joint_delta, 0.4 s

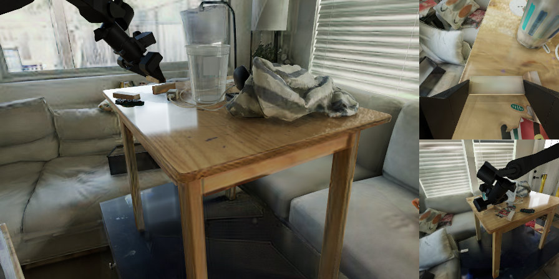R joints 35 148 129 -34 23 28, 555 305 37, 67 -1 -74, -2 -100 0, 72. Camera 108 -440 182, 62 68 -39, 74 -68 -1

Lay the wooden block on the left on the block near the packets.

R500489494496501500460
